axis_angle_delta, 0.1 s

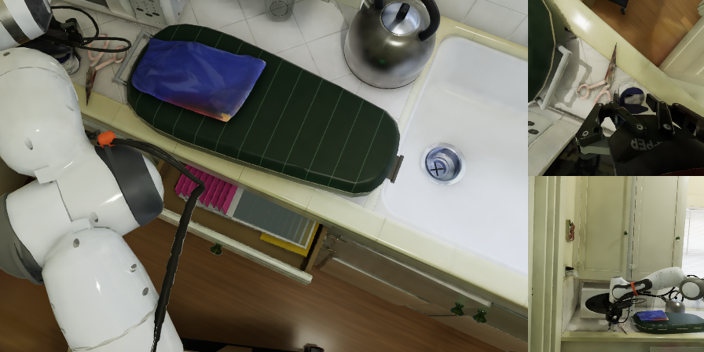R 668 429 45, 0 0 -100, -31 95 0, 68. Camera 171 -82 997, 28 3 -96, 12 -99 0

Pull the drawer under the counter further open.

position: -0.7 -0.4 5.2; rotation: -0.13 0.83 0.55 0.3; gripper: 6.8
